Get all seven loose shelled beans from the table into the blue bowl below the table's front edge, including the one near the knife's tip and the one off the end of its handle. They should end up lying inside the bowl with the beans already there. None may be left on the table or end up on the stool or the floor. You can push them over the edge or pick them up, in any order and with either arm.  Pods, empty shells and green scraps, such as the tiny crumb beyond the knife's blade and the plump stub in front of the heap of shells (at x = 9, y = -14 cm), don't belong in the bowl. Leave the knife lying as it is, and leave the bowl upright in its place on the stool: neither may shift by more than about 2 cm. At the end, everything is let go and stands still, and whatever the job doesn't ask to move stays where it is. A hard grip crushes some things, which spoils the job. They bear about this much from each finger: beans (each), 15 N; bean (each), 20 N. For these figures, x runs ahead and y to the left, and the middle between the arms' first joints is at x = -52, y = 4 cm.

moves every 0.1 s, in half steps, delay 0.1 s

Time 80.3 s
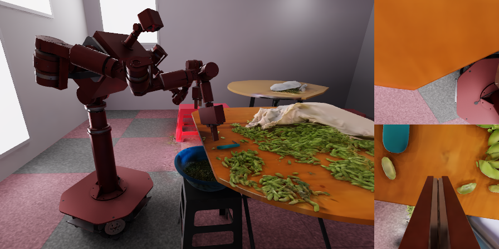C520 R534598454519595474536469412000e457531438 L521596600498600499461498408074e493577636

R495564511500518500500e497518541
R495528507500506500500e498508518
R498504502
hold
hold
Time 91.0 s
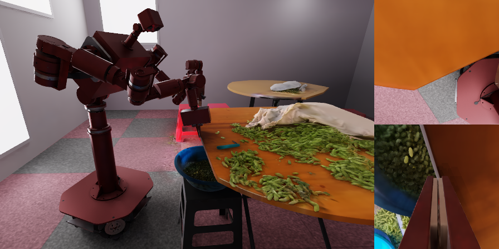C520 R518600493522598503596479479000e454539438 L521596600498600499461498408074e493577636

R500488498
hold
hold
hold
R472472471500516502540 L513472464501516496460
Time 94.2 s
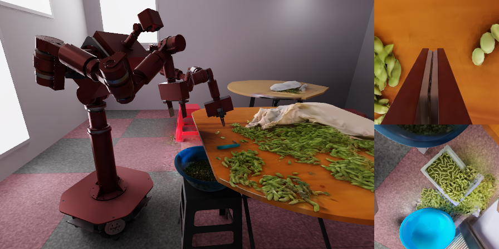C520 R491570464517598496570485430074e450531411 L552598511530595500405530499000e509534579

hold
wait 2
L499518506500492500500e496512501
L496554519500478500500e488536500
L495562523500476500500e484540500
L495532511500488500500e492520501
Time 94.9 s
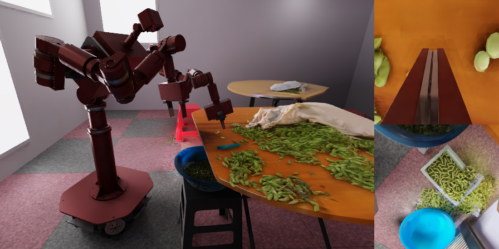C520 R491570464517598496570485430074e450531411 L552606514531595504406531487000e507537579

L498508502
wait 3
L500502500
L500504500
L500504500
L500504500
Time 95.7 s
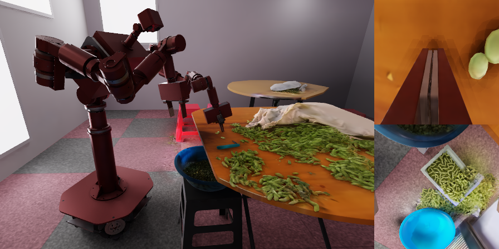C520 R491570464517598496570485430074e450531411 L552607514531595504406531486000e506539579

L500504500
L498506500
L498504500e506488503
L500504500e508486501
hold
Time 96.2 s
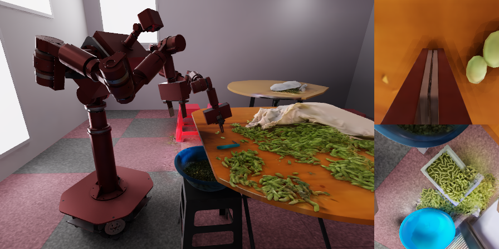C520 R491570464517598496570485430074e450531411 L552609514531595504406531486000e507538579

L500504500
L500506500
L500500500
L500500500
hold
L500500500
L498498500
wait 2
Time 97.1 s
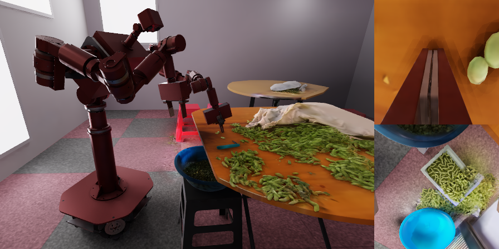C520 R491570464517598496570485430074e450531411 L552608514531595504406531486000e507538579

hold
L500502500
L500504500
L500504502
L500500500
L500500500
L500500502
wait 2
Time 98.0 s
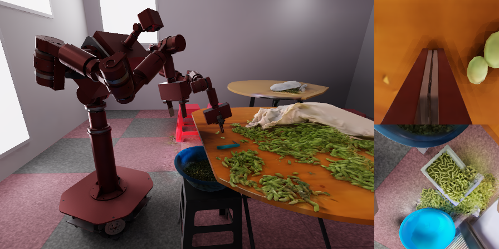C520 R491570464517598496570485430074e450531411 L552609514531595503406531486000e507538579

hold
L493498495500492500500
L489498491500486500500
L481498490500492500500
L473500492
L473500494
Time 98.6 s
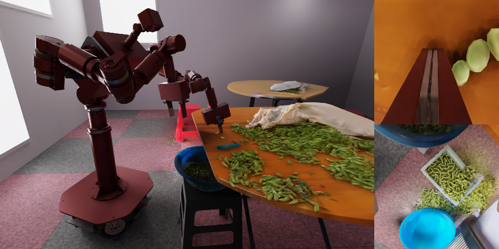C520 R491570464517598496570485430074e450531411 L548608512531595506407531480000e506537577

L473500495
L473500495e504490501
L473500495e504488499
L475500495
L477500495
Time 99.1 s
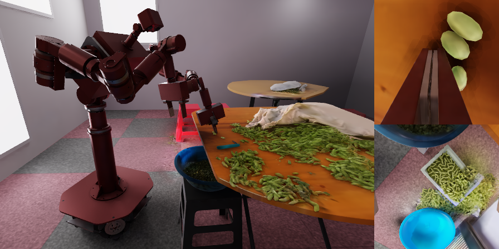C520 R491570464517598496570485430074e450531411 L541608511531595505407531480000e506537577

L475500495
L473500495
L473500494
L473500494
L473500494e501490496
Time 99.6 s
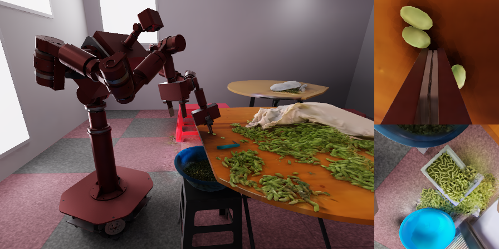C520 R491570464517598496570485430074e450531411 L534608509530595506407531480000e505538576

L473500495e501488496
L473500495
L477500495
L477500493
L475500493
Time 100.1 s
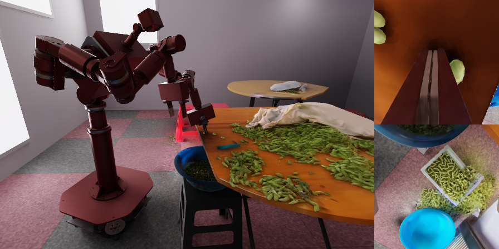C520 R491570464517598496570485430074e450531411 L527608508530595506407531480000e505537575

L473500494
L473500495
L475500495e499490494
L477502495e499486492
L481458496
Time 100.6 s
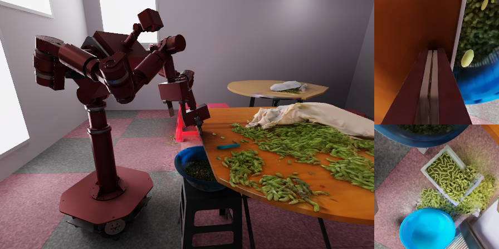C520 R491570464517598496570485430074e450531411 L520609507530595506407531480000e504536573

L486416498
L496446497
L500488498
hold
hold
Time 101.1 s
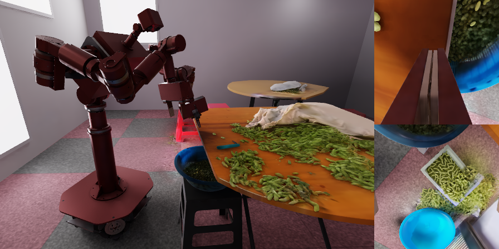C520 R491570464517598496570485430074e450531411 L518598506531595506407531480000e505531573

L506502497e500500500
L521506493500506502500e500504502
L539512489499514504500e503508506
L555518489498516502500e503510508
L567520491498518500500e501512508
L572522494500520500500e501514508
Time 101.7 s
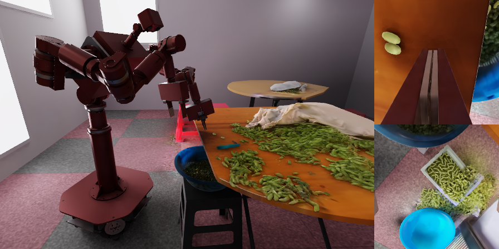C520 R491570464517598496570485430074e450531411 L530602504530595501405530493000e505533574

L572522498500518500500e501512506
L567518503500516498500e501512508
L553516507500514498500e501510506
L531510506500508498500e501506504
L512504502e500502500
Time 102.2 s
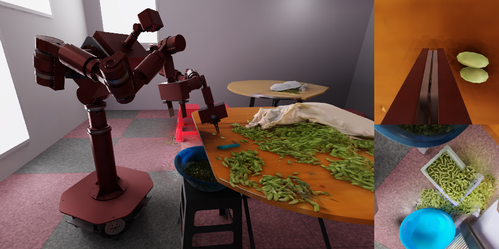C520 R491570464517598496570485430074e450531411 L546606504531595497405531506000e506535575

hold
hold
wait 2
L497510504500492500500
L495520507500484500500
L486512504502490500500
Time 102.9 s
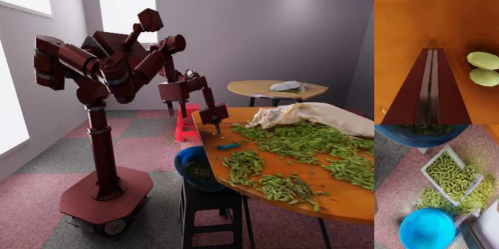C520 R491570464517598496570485430074e450531411 L545608505531595498405531500000e505536576

L476502501
L472500500
L472500500
L474500499e509490507
L474500501e509488507
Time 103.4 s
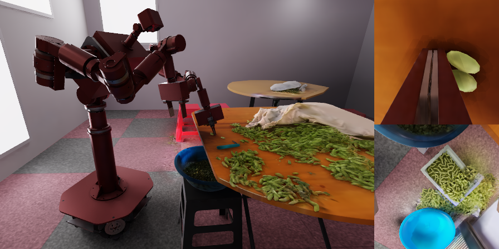C520 R491570464517598496570485430074e450531411 L538609505531595500405531499000e505538576

L474500501
L478500501
L476500501
L474500499
L474500499
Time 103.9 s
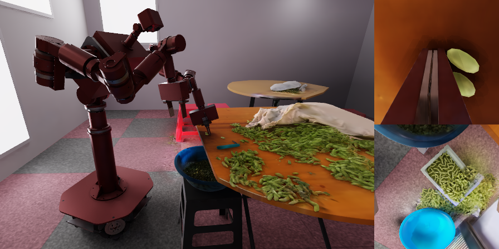C520 R491570464517598496570485430074e450531411 L531608505531595500405531499000e506537576

L474500501
L472500502e504492501
L472502500e504490499
L474500499
L476500499
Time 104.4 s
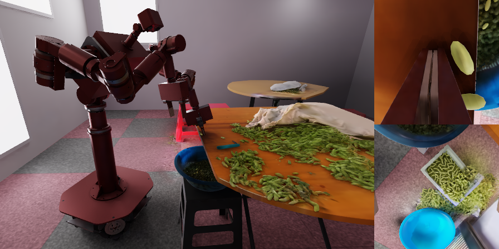C520 R491570464517598496570485430074e450531411 L524608505531595500405531499000e506536576

L480500501
L480500501
L482458500
L486416500
L496444499
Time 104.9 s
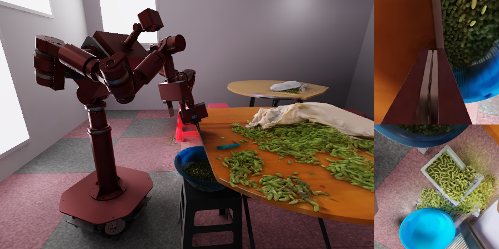C520 R491570464517598496570485430074e450531411 L518600506531595500405531500000e506535576

L500488500e506484501
hold
hold
hold
hold
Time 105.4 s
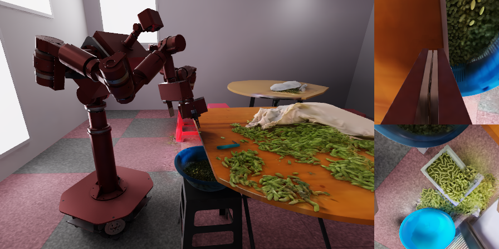C520 R491570464517598496570485430074e450531411 L518599505531595500405531500000e507531575

L503500496498502500500e500500500
L514502482496506503500e498504498
L528504466494510503500e493508493
L543506456492514501500e489510491
L552510453492518499500e487512490
L562512453492518497500e486514488
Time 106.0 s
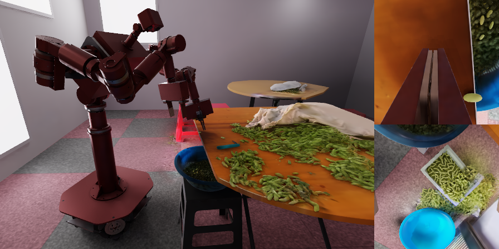C520 R491570464517598496570485430074e450531411 L528599496530595491405531510000e505533574

L571514458493520495500e484516488
L574516468495520493500e484516488
L572518478495518493500e487516492
L567518487497518492500e487514492
L556516495499514492500e489512491
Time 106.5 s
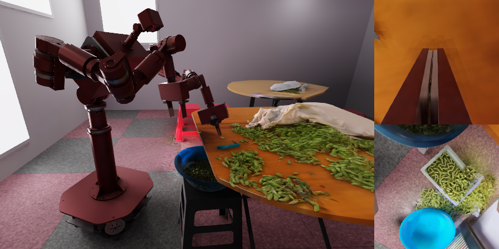C520 R491570464517598496570485430074e450531411 L548604489534592481411538526000e501537571

L540514499501510492500e491508493
L524510501501506496500e494506497
L508504501e498502498
hold
hold
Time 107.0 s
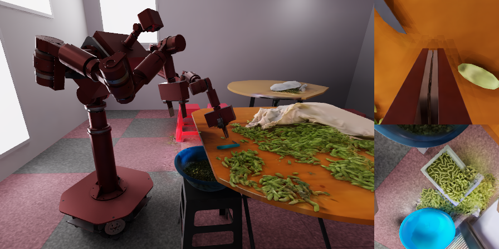C520 R491570464517598496570485430074e450531411 L553606489536591480414541531000e500538570

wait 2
L506508501
L513518504
L495514507
L477504509
L475500511e526502531
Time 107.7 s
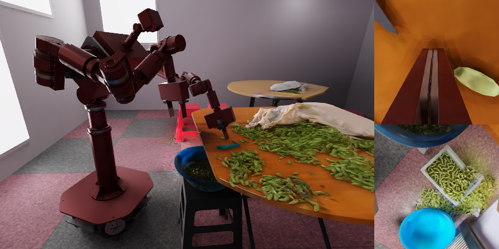C520 R491570464517598496570485430074e450531411 L552608490536591479414541531000e500539572

L475500509e524496527
L475500509
L475500511
L475500511
L477502509
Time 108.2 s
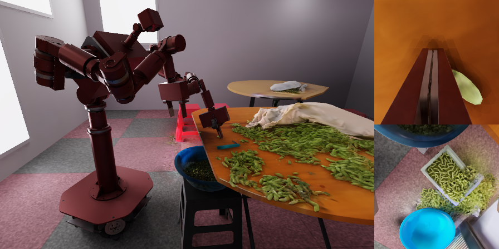C520 R491570464517598496570485430074e450531411 L545608492536591479414541531000e505541577

L479502509
L477500509
L475500509e514494516
L475500509e514492516
L475500511
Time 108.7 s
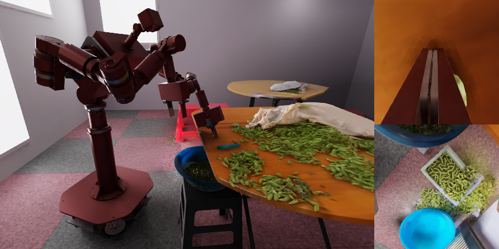C520 R491570464517598496570485430074e450531411 L539608495535591479414541530000e507542581

L475500511
L475500511
L477502509
L477502509
L475500509
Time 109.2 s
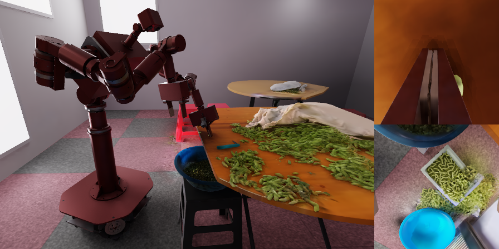C520 R491570464517598496570485430074e450531411 L532608497536591479414541530000e508543584

L475500509
L475500509
L475500509e507496507
L475502509e507496507
L475502511
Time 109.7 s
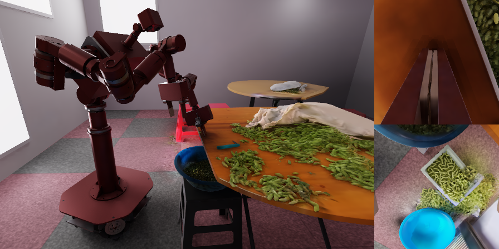C520 R491570464517598496570485430074e450531411 L525608500535591479414540530000e508544586

L477500509
L477500509
L477500509
L479502509
L485460506
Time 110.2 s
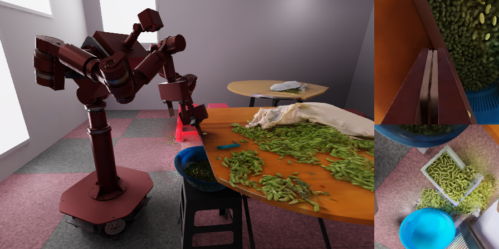C520 R491570464517598496570485430074e450531411 L519608502536591479414541531000e509544587

L487416506
L494444501
L500488500
hold
hold
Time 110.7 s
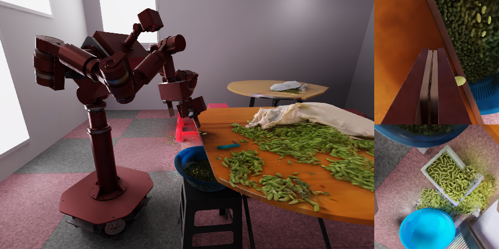C520 R491570464517598496570485430074e450531411 L517597503536591479414541531000e510539585

L477460495500500500540
L454420490500500500540
L448408489500502498540
L448408491500502500534
L448408489500500500516
L448408489
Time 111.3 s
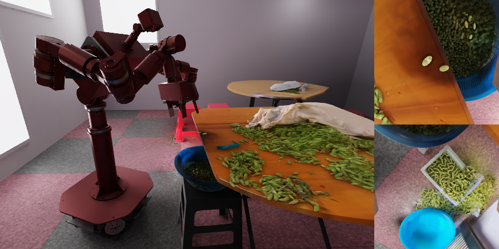C520 R491570464517598496570485430074e450531411 L504575501535591480414540530073e509530578

L471448494e497450480
L494488497e506474499
hold
hold
hold
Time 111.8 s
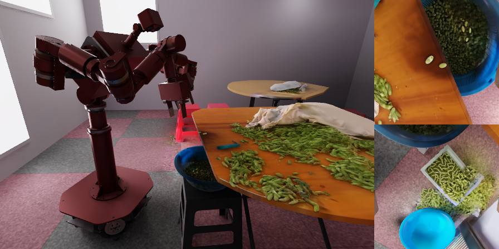C520 R491570464517598496570485430074e450531411 L500568500536591479414541531073e508523574

L504504501500500500460
L506510501500500500460
L506510501500500500460
L506508501502500500463e507484507
L508508501502500500486e509478507
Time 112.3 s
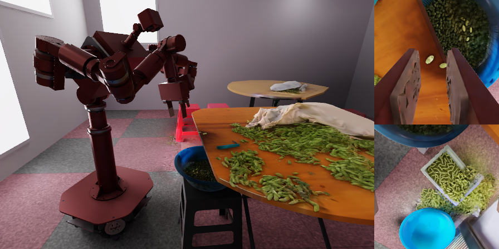C520 R491570464517598496570485430074e450531411 L501570500535592480414540531000e508523574

L508504501
L506504501
L504506501
L504506501
L504504501e504484503
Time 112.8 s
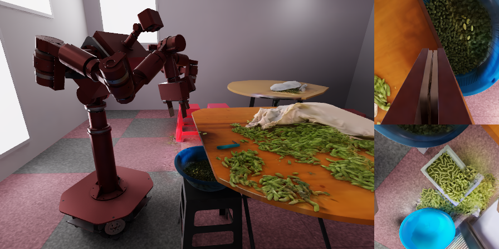C520 R491570464517598496570485430074e450531411 L503571500536591480414540531000e510521576

L504504499e504480503
L504502499
L502502502
L504504501
L504504499
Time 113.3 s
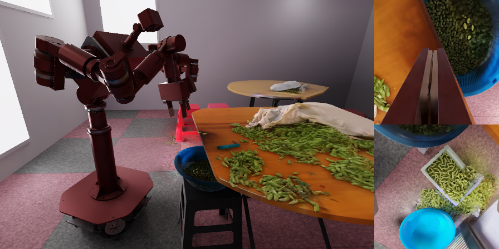C520 R491570464517598496570485430074e450531411 L504572500536591480414540531000e510519576

L502504500e502484500
L502504502e502480500
L504502501
L504502499
L504504499502500500500
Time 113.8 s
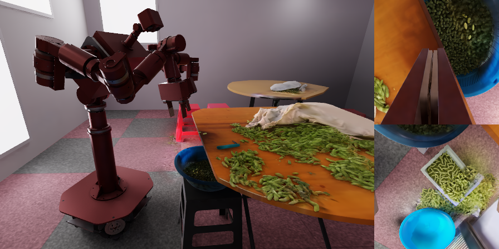C520 R491570464517598496570485430074e450531411 L504573500535591480414540531000e511517577

hold
hold
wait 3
L536536495500498500500e506526511
L613620499500494502500e511582539
L665690530506494499500e510620563
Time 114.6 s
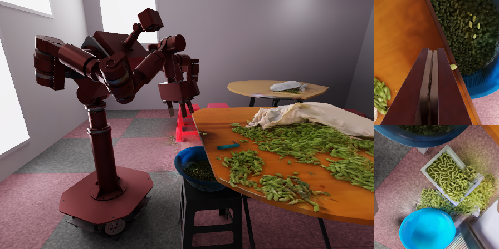C520 R491570464517598496570485430074e450531411 L516585499536591481414540530000e511522580

L634668551509496495500e503598554
L552576529e499542524
L507514507
hold
hold
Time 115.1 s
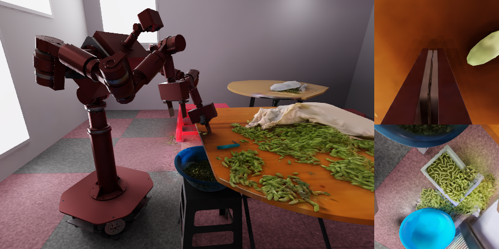C520 R491570464517598496570485430074e450531411 L533607506538591486414541531000e512537588

hold
L497510496500508500500
L493520493500516500500
L486512502500510500500
L477502509
L475500511
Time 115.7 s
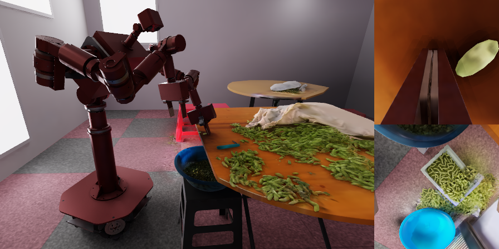C520 R491570464517598496570485430074e450531411 L530608506537591483417541537000e513539589

L475500511
L476500513
L475502511
L475502511
L477500511
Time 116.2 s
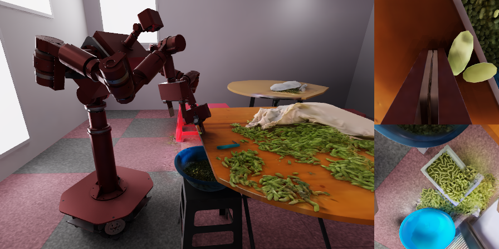C520 R491570464517598496570485430074e450531411 L523608509537591483416541537000e513540591

L479500511
L477500511
L477500511
L483502508
L489458506
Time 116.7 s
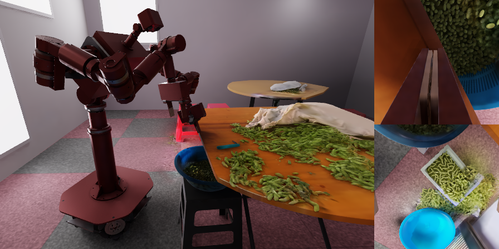C520 R491570464517598496570485430074e450531411 L518608511537591483416541537000e513540592

L489416506
L494446503
L498488500
hold
hold
